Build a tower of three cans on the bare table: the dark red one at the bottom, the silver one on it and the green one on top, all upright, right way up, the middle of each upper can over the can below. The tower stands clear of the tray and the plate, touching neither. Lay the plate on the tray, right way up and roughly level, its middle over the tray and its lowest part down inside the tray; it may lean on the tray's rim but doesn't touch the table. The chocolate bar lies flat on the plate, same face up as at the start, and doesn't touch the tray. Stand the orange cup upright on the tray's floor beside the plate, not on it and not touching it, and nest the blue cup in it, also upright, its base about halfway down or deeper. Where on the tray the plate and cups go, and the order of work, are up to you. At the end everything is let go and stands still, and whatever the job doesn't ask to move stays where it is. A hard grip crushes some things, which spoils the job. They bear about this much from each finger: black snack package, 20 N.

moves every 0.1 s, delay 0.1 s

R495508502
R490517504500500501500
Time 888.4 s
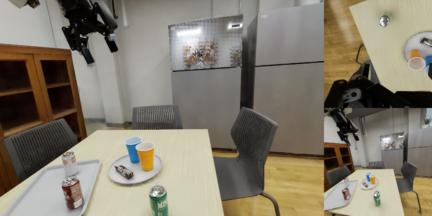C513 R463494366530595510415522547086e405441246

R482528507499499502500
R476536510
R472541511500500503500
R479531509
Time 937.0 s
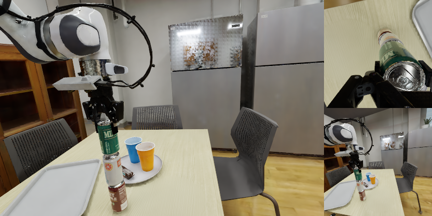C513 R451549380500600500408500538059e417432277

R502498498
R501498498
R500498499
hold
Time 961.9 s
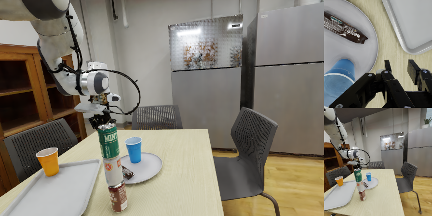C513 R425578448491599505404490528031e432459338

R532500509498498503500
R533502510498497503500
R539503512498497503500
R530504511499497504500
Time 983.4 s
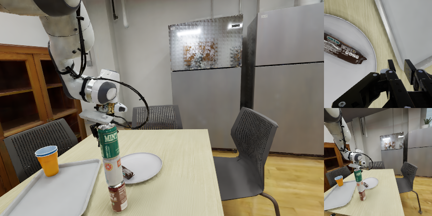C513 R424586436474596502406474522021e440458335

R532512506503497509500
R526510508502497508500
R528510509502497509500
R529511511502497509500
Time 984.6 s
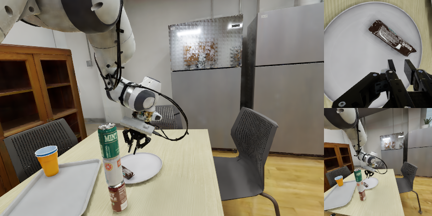C513 R459595433463593505409462517021e458468335

R536512513503497510500
R530511513502498509500
R533512513503498509500
R535512513503497509500
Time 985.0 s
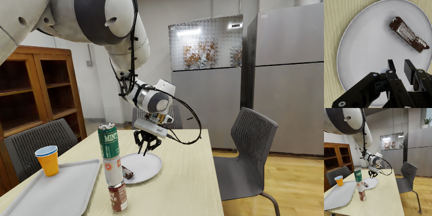C513 R471597433458591505411458516021e464473335

R539513512503497509500
R533512512503497508500
R534513512503498507500
R531513512502497506500
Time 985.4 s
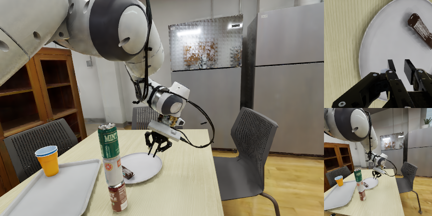C513 R480600433455589506412454515021e469479335

R529512511502497506500
R526511511502497505500
R522510510502497505500
R518509509502497504500
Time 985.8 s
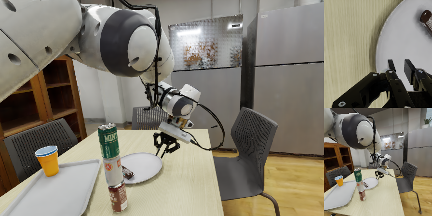C513 R490602433452587506414451514021e473486335

R515508508502498504500
R513508507502498503500
R512508506501497503500
R512507506501497503500
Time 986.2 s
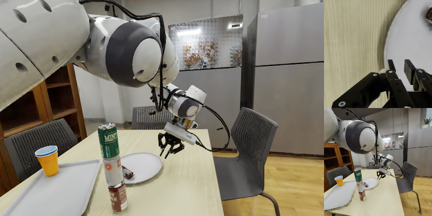C513 R493603434451587507414450514021e474490336

R512507505501497503500
R511508505501497502500
R508507505501497502500
R505507504501497502500
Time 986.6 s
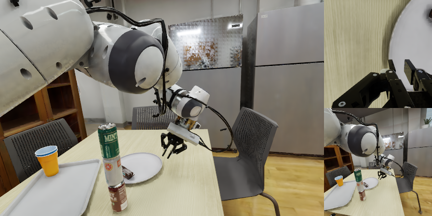C513 R496603434450586507415450514021e475492336

R503506504501497502500
R502505504501497502500
R502505503501497502500
R502505503501497502500
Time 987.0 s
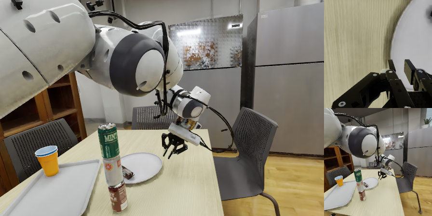C513 R496604434450586507415449513021e475494336

R503504505
R504501506
R504498506
R503496505
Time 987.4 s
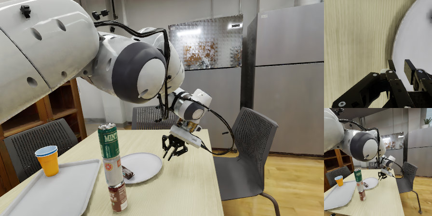C513 R496606434448585506416447511021e475497337

R502496503
R501498501
hold
hold
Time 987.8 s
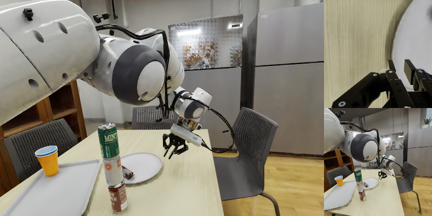C513 R497605435448585507415448511021e475497337

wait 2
R498500499
R498499499
R498499499
R498499499
hold
R494507500
R489515500
R485523501
R483530504
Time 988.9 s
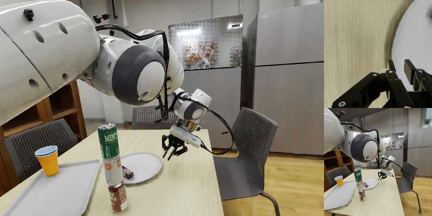C513 R495607435447585506416447511021e475498338

R485529505
R488526505
R493519505
R496513504
